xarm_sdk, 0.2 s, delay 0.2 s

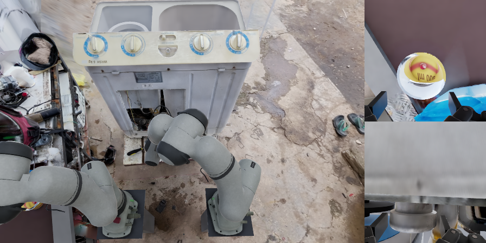R 518 62 194, 96 -13 -24, 14 99 0, 77. L 32 790 235, 6 -3 -100, 19 98 -2, 88. Camera -175 -41 1361, 49 -1 -87, -2 -100 0
right.set_servo_cartesian([518.4, 61.7, 193.6, 180.0, 75.9, 172.1])
right.set_gripper_position(738)
left.set_servo_cartesian([32.2, 789.9, 235.4, -179.1, 3.6, 168.9])
left.set_gripper_position(850)

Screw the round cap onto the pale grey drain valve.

right.set_servo_cartesian([483.2, 65.2, 209.7, 180.2, 75.8, 173.4])
right.set_gripper_position(848)
left.set_servo_cartesian([32.3, 789.7, 235.6, -179.1, 3.6, 168.9])
left.set_gripper_position(847)
